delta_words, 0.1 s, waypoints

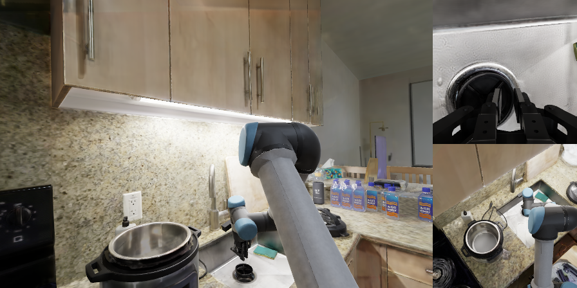R 118 527 919, 13 96 24, 77 -25 59, 16. Camera 599, 0 0 100, 100 2 0

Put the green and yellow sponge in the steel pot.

R right 64 away 88 tipaway 11 ccw 2 tipright 1 close 10
